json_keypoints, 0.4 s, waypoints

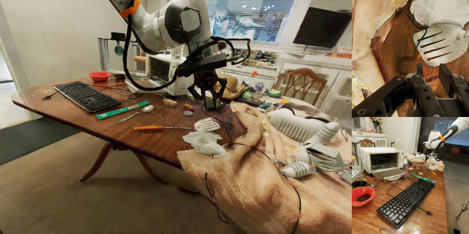R 624 -498 98, 16 -33 -93, -15 92 -36, 28. Camera 110 -599 294, 81 37 -45, 46 -88 9
{"arm": {"points": [604.6, -458.3, 209.5, 627.6, -520.6, 106.6, 620.4, -475.9, 89.3]}}

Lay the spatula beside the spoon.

{"arm": {"points": [546.9, -397.1, 212.2, 553.3, -451.5, 101.9, 572.4, -400.2, 91.8]}}
